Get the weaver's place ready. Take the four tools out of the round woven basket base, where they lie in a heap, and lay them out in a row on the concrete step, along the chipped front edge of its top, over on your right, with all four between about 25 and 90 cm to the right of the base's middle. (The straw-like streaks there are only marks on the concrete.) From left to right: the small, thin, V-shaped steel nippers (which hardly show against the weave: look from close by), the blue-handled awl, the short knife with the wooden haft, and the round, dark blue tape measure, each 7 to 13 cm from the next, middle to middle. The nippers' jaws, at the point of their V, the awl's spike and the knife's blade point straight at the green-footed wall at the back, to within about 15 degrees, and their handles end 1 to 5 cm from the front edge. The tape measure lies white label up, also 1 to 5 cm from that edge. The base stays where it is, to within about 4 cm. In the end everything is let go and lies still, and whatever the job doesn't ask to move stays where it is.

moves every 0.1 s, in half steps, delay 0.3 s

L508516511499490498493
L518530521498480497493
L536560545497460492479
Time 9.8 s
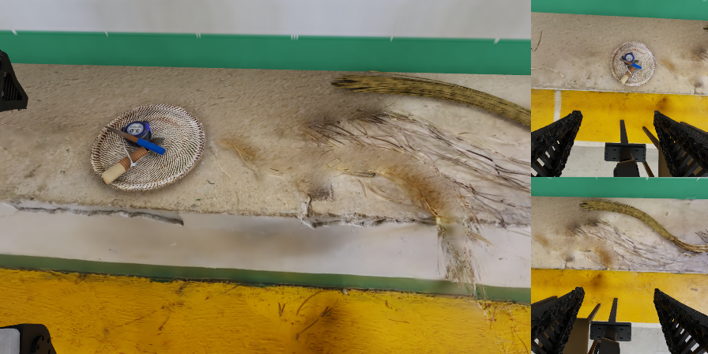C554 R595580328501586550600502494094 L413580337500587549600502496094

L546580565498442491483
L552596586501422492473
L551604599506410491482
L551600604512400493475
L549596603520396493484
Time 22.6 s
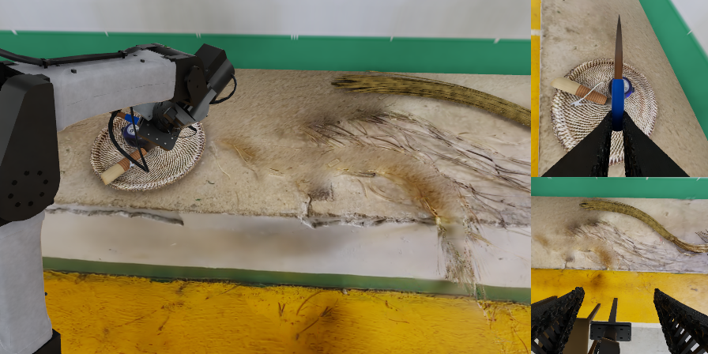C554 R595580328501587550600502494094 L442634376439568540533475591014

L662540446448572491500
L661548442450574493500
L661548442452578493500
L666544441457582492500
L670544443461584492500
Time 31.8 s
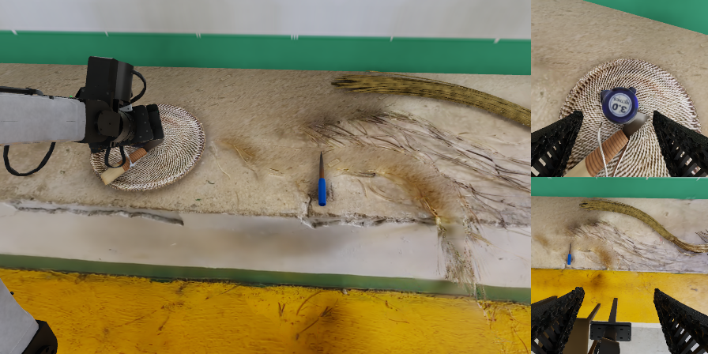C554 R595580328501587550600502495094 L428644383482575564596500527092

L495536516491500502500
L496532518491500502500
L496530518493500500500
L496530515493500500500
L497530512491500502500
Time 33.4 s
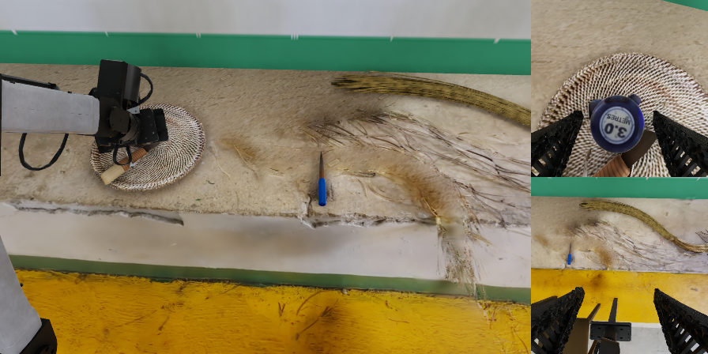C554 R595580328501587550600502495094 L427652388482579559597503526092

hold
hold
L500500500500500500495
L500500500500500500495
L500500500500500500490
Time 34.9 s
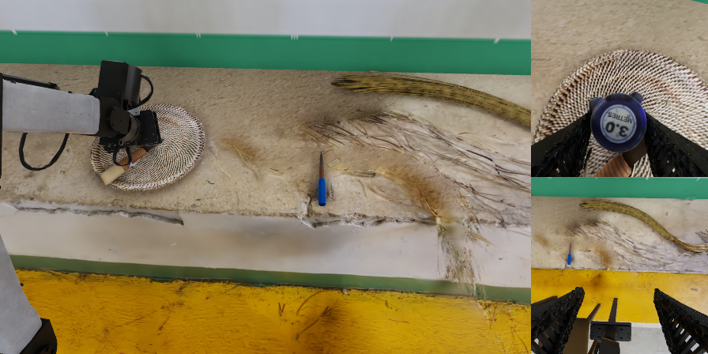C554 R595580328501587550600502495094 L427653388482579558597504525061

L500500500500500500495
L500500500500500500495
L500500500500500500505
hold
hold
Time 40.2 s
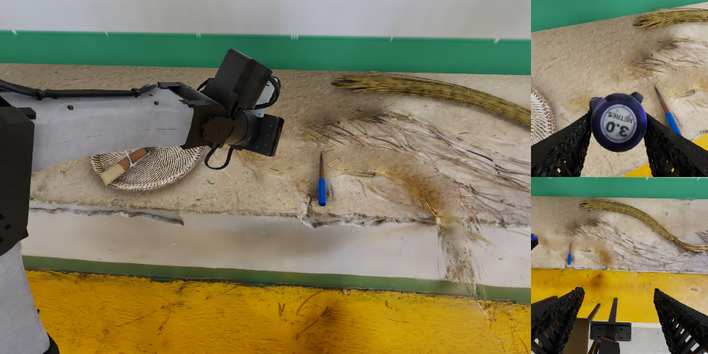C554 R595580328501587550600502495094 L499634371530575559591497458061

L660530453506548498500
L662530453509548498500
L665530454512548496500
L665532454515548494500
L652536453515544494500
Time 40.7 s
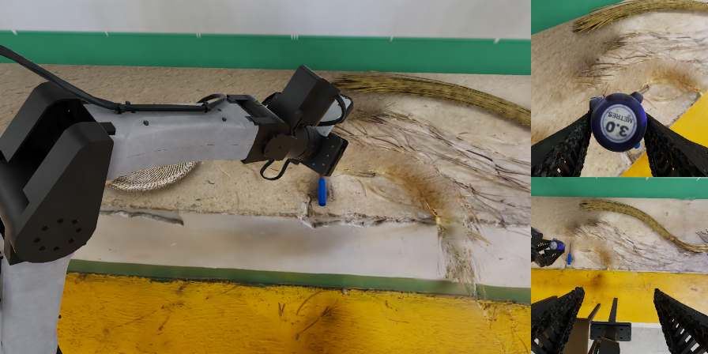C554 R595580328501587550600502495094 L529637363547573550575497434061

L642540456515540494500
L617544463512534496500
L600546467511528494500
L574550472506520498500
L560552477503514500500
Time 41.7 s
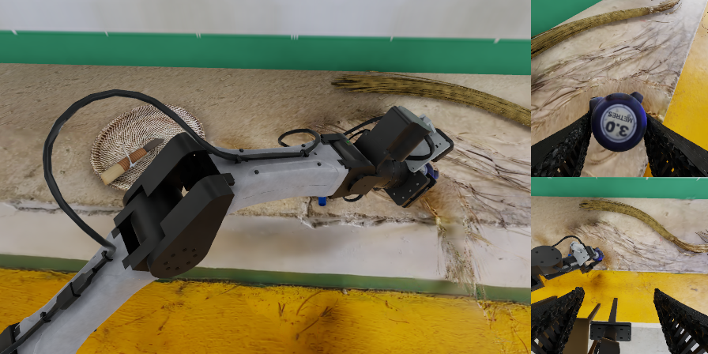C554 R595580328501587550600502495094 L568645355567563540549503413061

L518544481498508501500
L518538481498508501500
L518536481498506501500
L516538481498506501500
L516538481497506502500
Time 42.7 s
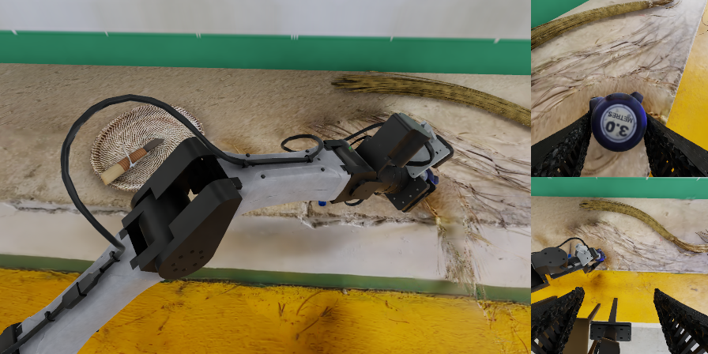C554 R595580328501587550600502495094 L569650355567563539548504412061

L503496498
L501496502
L498498504
L497500502
L497504502
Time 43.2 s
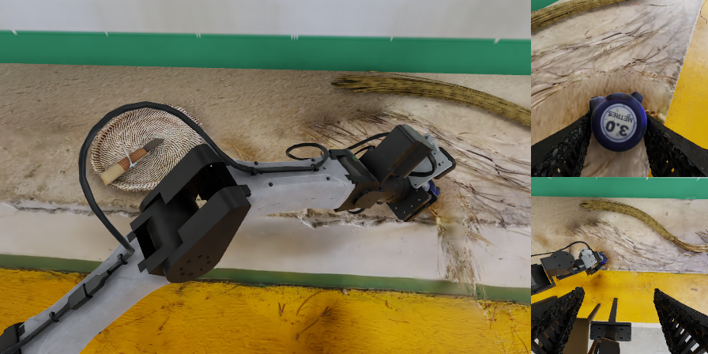C554 R595580328501587550600502495094 L571653352567564537545503411061

L497504502
L497502502
L497502502
L497502502
L497502502
L496502501500498500533
L497502500500500500533
L497502500500500500521
hold
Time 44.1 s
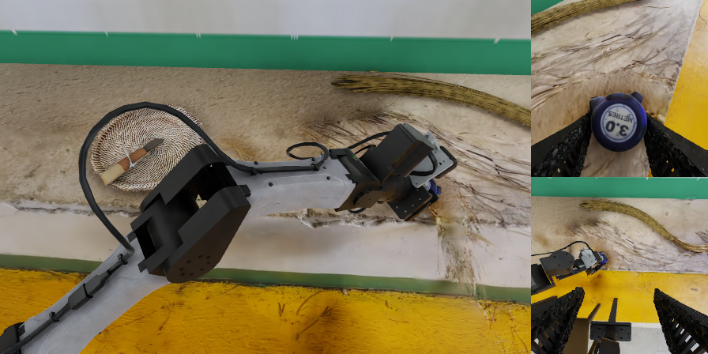C554 R595580328501587550600502495094 L571653352568564537545504411067

L497496500
L500490500
L500470500502500496500
L500448500502500493500
L500426500506500491500
L500402500506500488500
L500342497512500479500
L499288498516500471500
L455294506509496476500
L409322515501492484500
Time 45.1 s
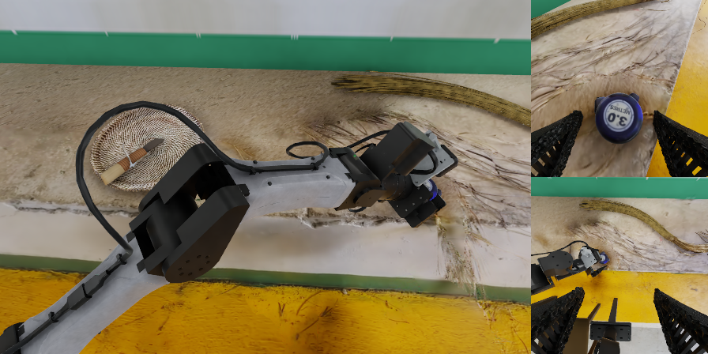C554 R595580328501587550600502495094 L571652352568563537545504411093

L364414522476482505495
L338490537458470521495
L322548536442460533490
L316576520434456542490
L314562504434452542490
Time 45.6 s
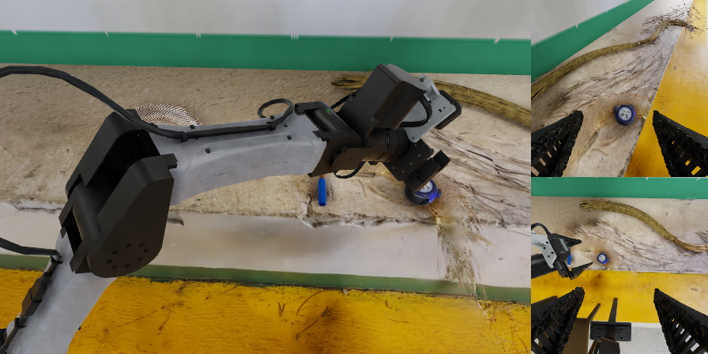C554 R595580328501587550600502495094 L564622353574554541547503412092

L312534498439450538490
L309506498445446533490
L307488499451442532490
L306482500455438534490
L307482499459438536490
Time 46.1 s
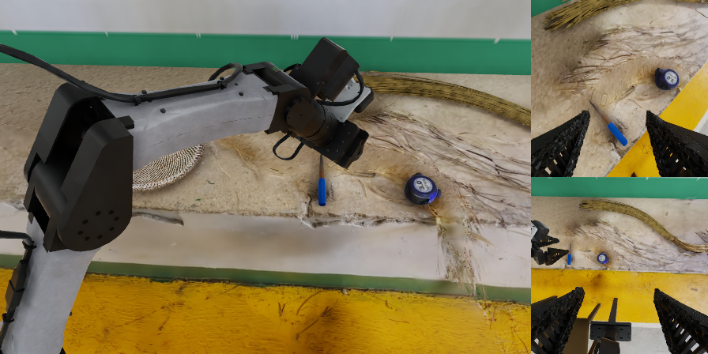C554 R595580328501587550600502495094 L529634364546582535572489431072

L307478502466436538490
L304478502470434543490
L303480500474434545490
L302482498476434548490
L299492495477432550490
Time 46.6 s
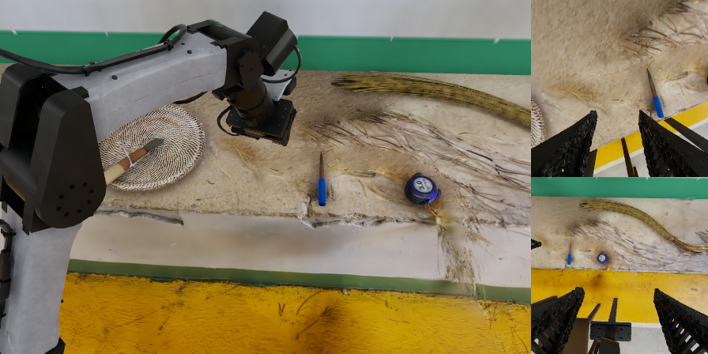C554 R595580328501587550600502495094 L501635369523594526591489460056

L298500494478432551490
L298510494481432554490
L298516491480432557490
L320514487483440555490
L342508483486448551490
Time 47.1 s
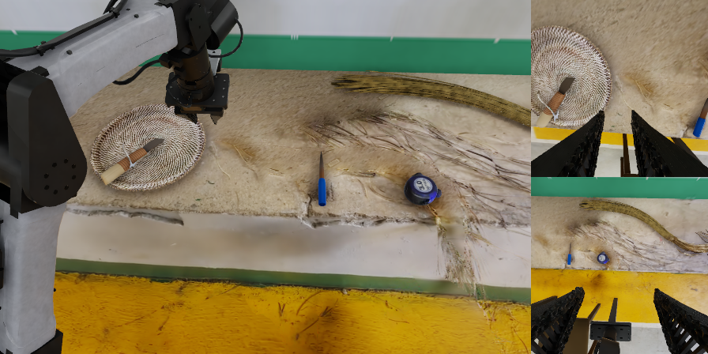C554 R595580328501587550600502495094 L466630377492597522600508502035

L376502475487460542492
L400502473488468537495
L429500468487478530500
L448500467487484522500
L462498466486490518500
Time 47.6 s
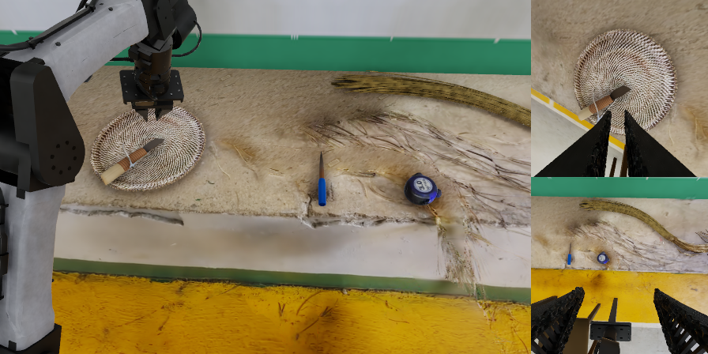C554 R595580328501587550600502495094 L441632381468594513591527531019

L466498465485492516500
L466498465485492516500
L466498465485492516500
L470500467485494514500
L477500472488496511500
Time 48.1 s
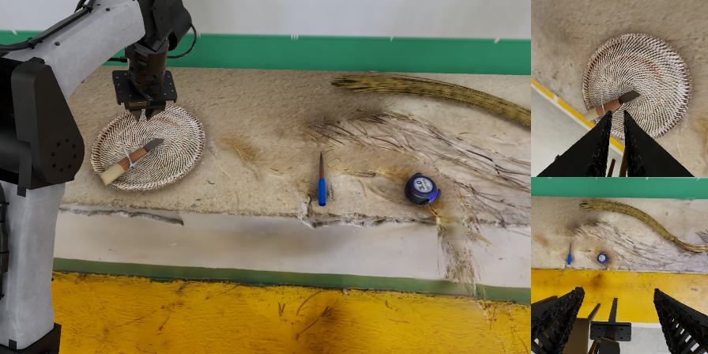C554 R595580328501587550600502495094 L436632381461592511587532537018

L484498479490498507500
L492500486494498505500
L498502491
L500502497
hold
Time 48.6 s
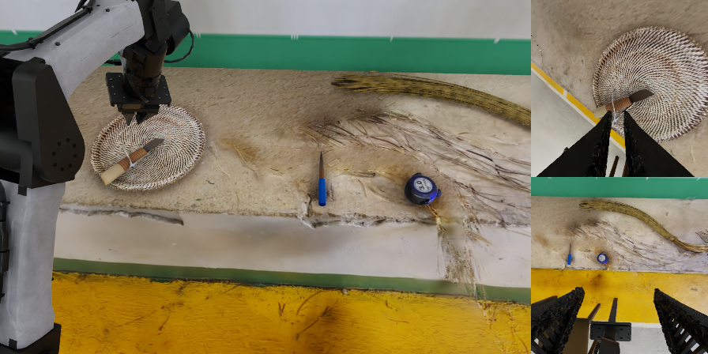C554 R595580328501587550600502495094 L432632378456589506584539538018

L504498502
L504498502
L504498502
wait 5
L492518496492500503500
L482536493485498506500
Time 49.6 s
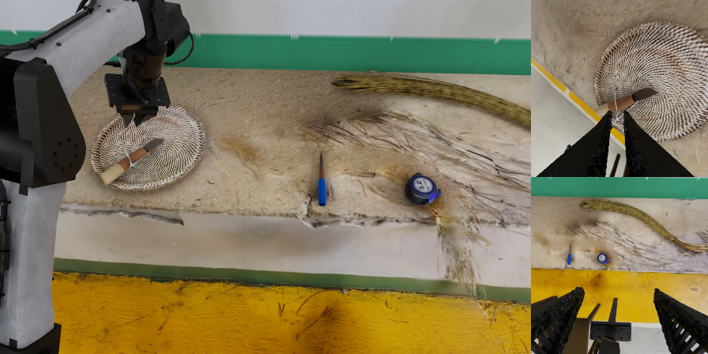C554 R595580328501587550600502495094 L432632377454589504583541538018

L472552489478496511500
L465556484477496512500
L465540484480496513500
L469526486484496509500
L473520488488496507500
L476518488489496506500
L477516490491496504500
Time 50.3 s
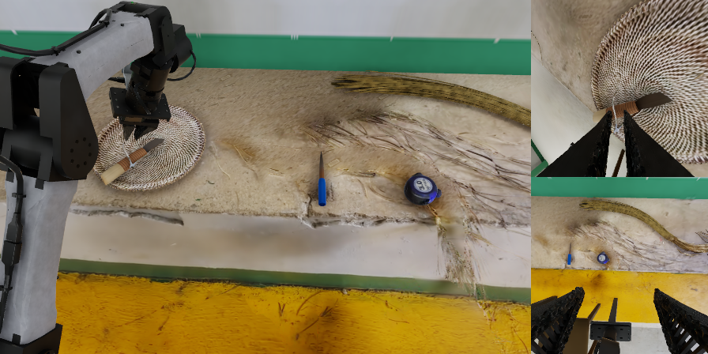C554 R595580328501587550600502495094 L429641376451587495581548534018

L479516488491496504500
L479516488491496504500
L480516490491496504500
L482516489491498504500
L482514489491498504500
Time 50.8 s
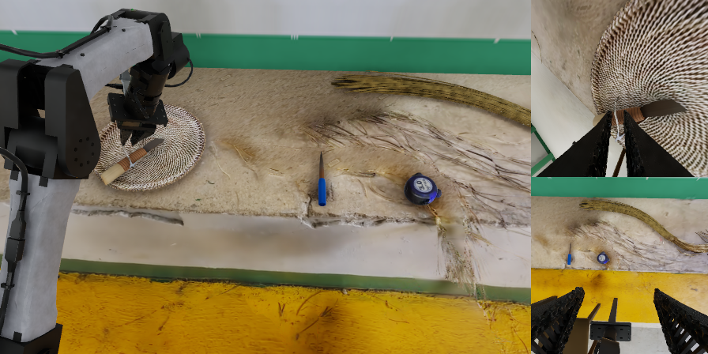C554 R595580328501587550600502495094 L427644375449586490579551534018

L484508489494498505500
L487506490494498505500
L487506490494498505500
L487506490494498502500
L487504490494500502500
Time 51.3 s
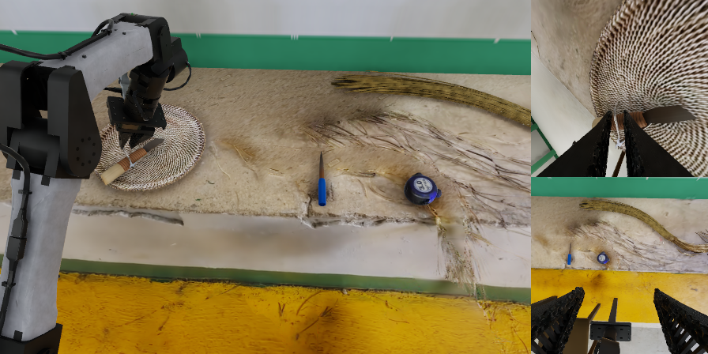C554 R595580328501587550600502495094 L425646375449585487578552534018

L488502491494500502500
L490502490494500502500
L493502490
L497504492
L498504494
L498504494
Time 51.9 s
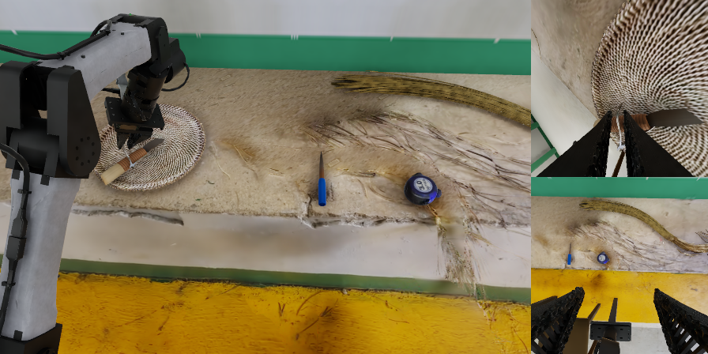C554 R595580328501587550600502495094 L424646375448585486578553534018

L499504496
L499504496
hold
hold
hold
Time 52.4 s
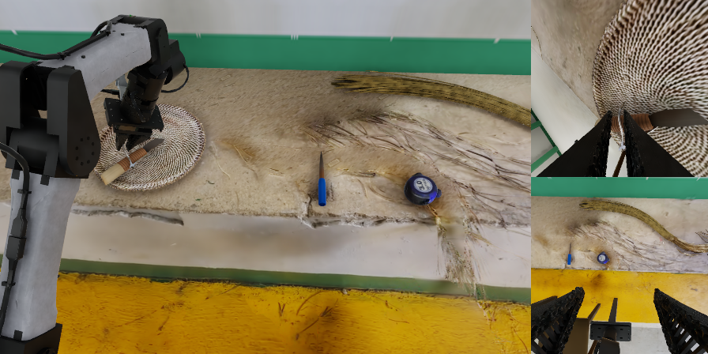C554 R595580328501587550600502495094 L424646374448584485578554533018

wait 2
L501502502500500500495
L501504502501500502495
L500504503501500502494
L500506503500500500495
L501504502502500499495
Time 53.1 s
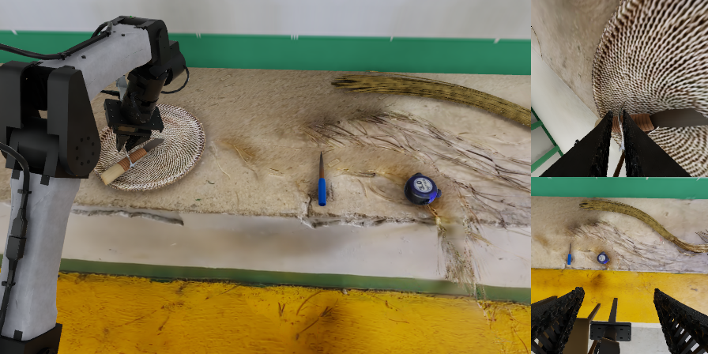C554 R595580328501587550600502495094 L423647374448584485578554533016

L501504502502500499495
L502502503503500500495
L502500506
L502500506
L502500506
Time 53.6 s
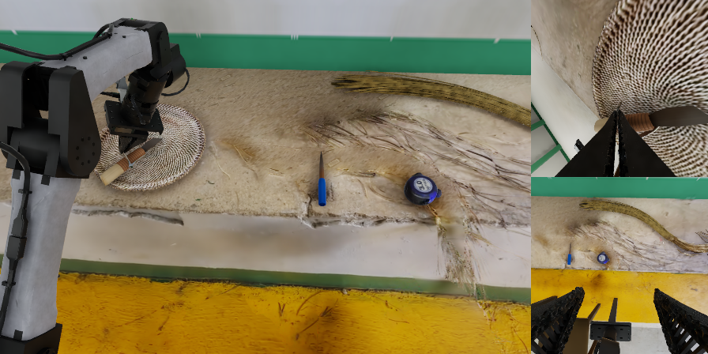C554 R595580328501587550600502495094 L423647373447583484577555532004

L502500506503500498507
L504500505
L504500505495514496500
L504498505488526494500
L505498504481538492500
L506496501476544491500
L506490498473544490500
L507486492473542490500
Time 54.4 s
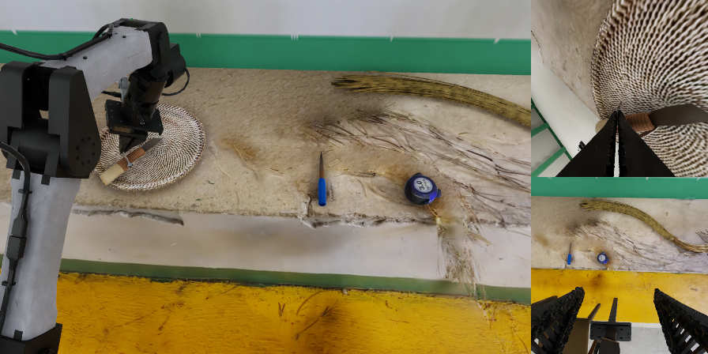C554 R595580328501587550600502495094 L423648374447583485580555525004

L509468488482532493500
L510454487491522494500
L513422488505514494500
L514390489516508491500
L515372494523506490500
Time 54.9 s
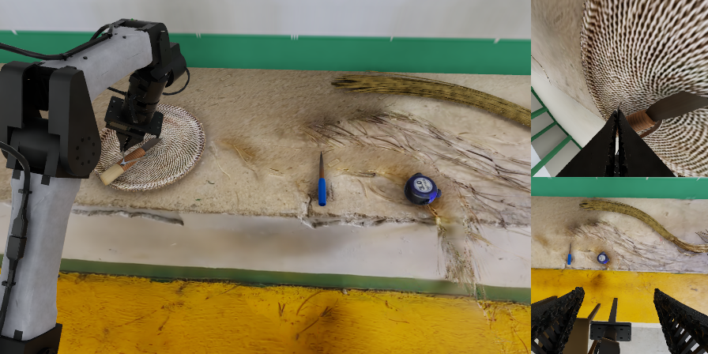C554 R595580328501587550600502495094 L423648374447584486585553501004

L518370497527506490500
L516408491517504492500
L515444486506504495500
L512468486
L512474486
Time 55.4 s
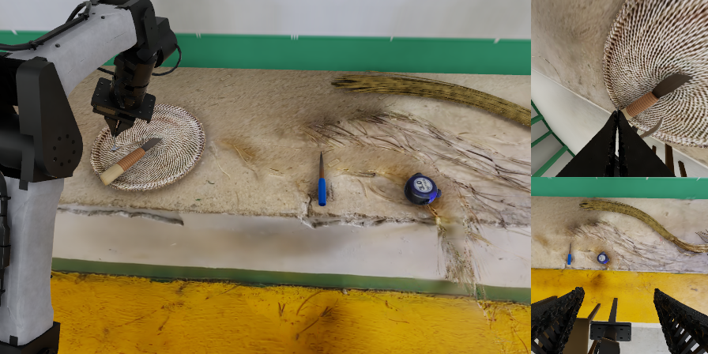C554 R595580328501587550600502495094 L423634375450586496586551503004

L512474486
L513474488
L512476489
L508476494
L504478499
